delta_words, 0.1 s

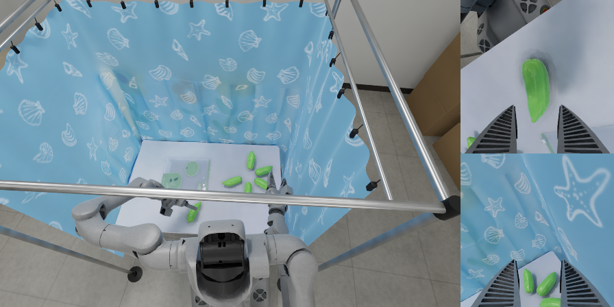R 218 1073 555, 16 37 92, 85 42 -32, 71. L -262 1341 504, 40 91 9, -82 31 48, 69. Camera 1417, -2 84 55, 100 2 0

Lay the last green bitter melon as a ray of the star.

R right 0 open 1 L right 3 down 14 near 3 tipaway 0 open 1
